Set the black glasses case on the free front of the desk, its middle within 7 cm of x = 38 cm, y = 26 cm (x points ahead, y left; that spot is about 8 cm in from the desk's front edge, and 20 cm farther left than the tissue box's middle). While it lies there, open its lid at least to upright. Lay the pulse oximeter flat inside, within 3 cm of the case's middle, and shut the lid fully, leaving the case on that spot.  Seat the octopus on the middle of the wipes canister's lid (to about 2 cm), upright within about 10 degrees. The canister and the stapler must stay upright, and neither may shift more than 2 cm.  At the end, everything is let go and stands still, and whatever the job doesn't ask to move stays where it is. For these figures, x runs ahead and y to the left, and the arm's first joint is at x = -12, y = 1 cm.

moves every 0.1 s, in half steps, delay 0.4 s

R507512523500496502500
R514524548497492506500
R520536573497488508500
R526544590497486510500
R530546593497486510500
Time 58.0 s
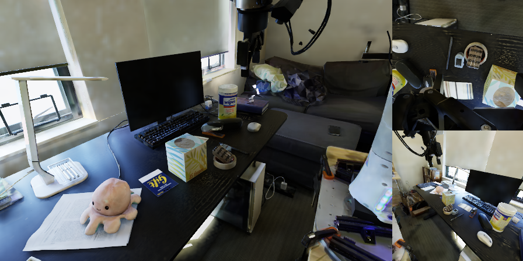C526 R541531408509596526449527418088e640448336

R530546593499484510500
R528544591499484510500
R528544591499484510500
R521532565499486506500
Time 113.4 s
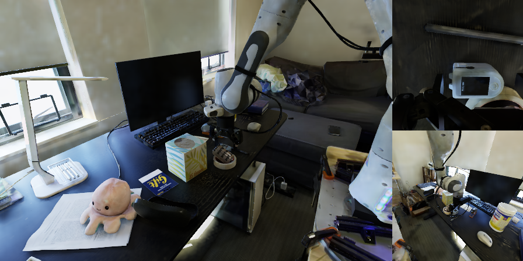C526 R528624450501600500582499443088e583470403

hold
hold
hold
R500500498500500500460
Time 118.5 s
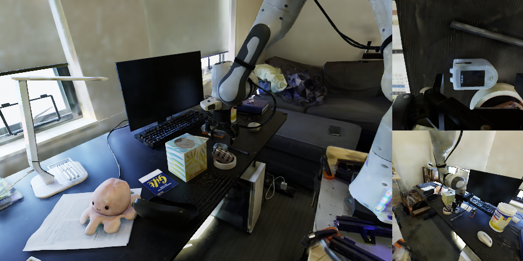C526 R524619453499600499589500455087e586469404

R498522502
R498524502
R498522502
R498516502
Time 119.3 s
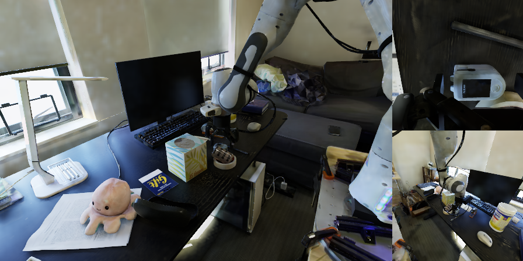C526 R524625453499600499590500455087e584472407

R498504500
R498504500
hold
hold
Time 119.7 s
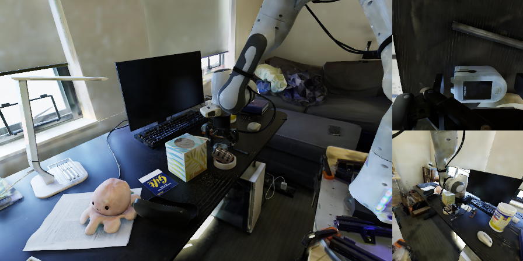C526 R524626453499600499590500456087e583473407

hold
hold
hold
hold
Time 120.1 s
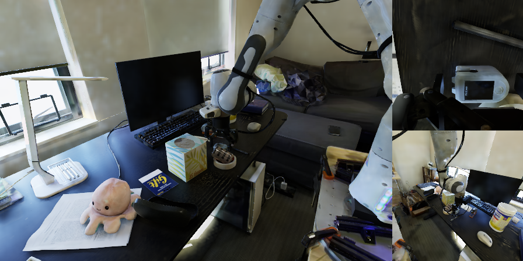C526 R523626453500600500590500456087e582473407

hold
R500500500500500500460
R500500500500500500460
R500500500500500500460
R500500500500500500460
R500500500500500500460
R500500498500500500460
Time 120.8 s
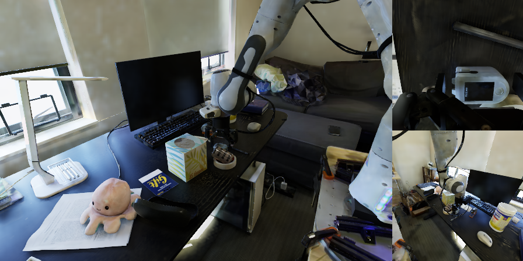C526 R523626453500600500590500456079e582473407

R500500498500500500460
R500500498500500500460
hold
hold
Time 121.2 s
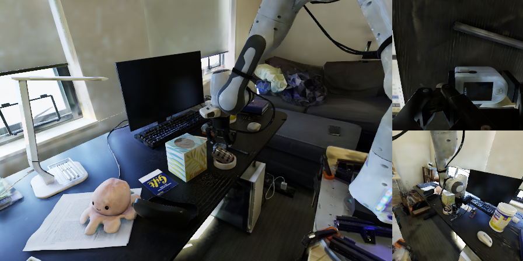C526 R523626453500600500590500456060e582473407

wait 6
R502474500
R504448501
R506418499
R511392495
R522360489
R529340482494502497490
R531328468494500497490
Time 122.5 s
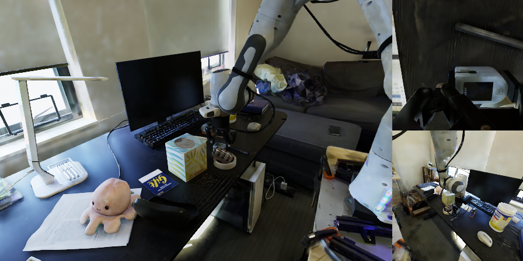C526 R523625454499600501590501456060e583472406

R528324455494498497490
R510346423494494497490
R492368394494492497490
R482414382494490497490
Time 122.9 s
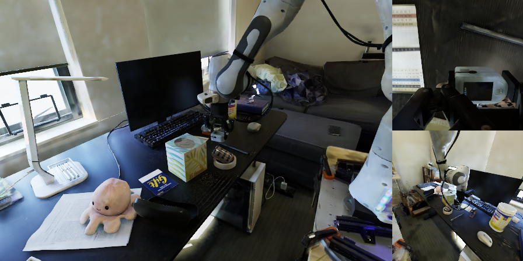C526 R521609455499600502589502454060e588464400

R477450384494492497490
R476474392497494495490
R487486419497498495490
R484488423
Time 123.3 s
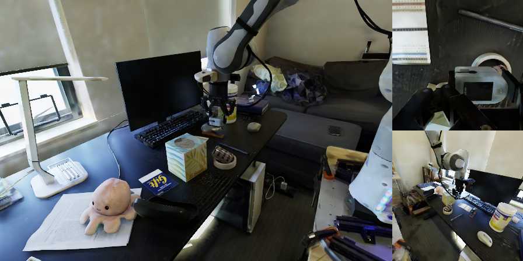C526 R519588447498600502589502455060e595454387

R480488425496498497490
R473486418
R479484431
R477484428498498498490
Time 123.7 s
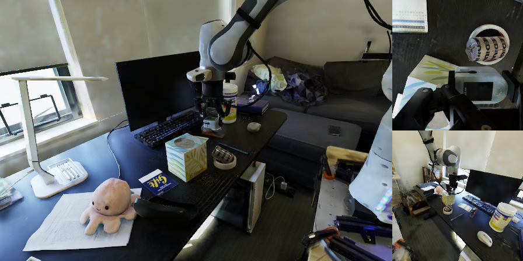C526 R513585433499600501591501459060e595451380

R476484426
R471486417498498498490
R479486433
R477486432500496498490
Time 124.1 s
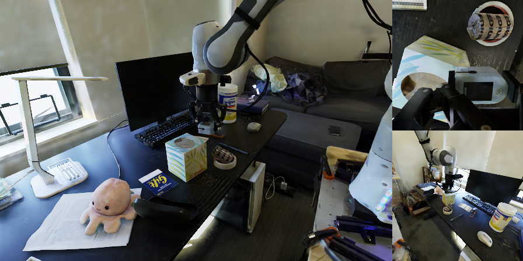C526 R507585423499600500592501460060e593451378

R475488430
R468490423
R476490438
R470490437501496496490
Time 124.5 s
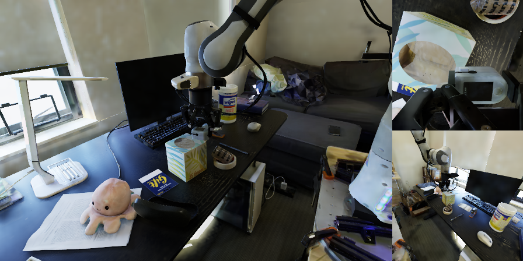C526 R501585412499600500592501461060e592451376

R466492437
R457494428498496498490
R452498419498496498490
R449502416499496496490
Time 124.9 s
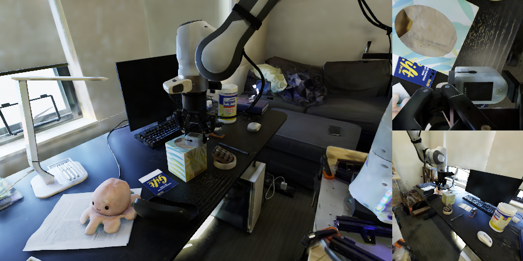C526 R497585401499600500593501462060e590451374

R453504427499496496490
R453516431499496496490
R455528433499496496490
R461528448499496496490
